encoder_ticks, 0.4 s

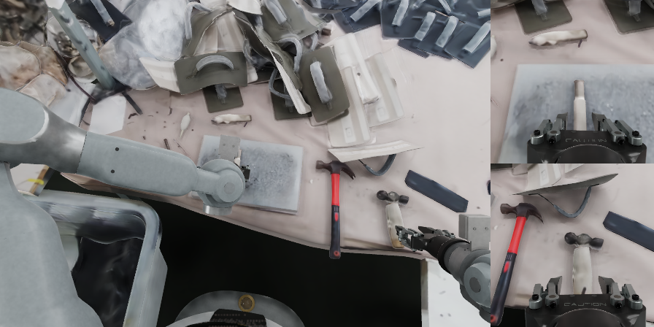R joints -72 -52 -6 132 124 8 0, 352 -376 98, 50 5 -87, 10 -99 0, 56. L joints 135 61 -83 -115 -148 -10 -59, 482 71 37, 50 -1 -86, -1 -100 0, 38. Camera 119 -5 870, 41 6 -91, 14 -99 0
1227,1453,1985,3553,3461,2134,2052,56,3580,2744,1100,737,360,1929,1376,38

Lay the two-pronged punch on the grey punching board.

1227,1453,1985,3553,3461,2134,2052,57,3554,2710,1045,712,339,1974,1333,38
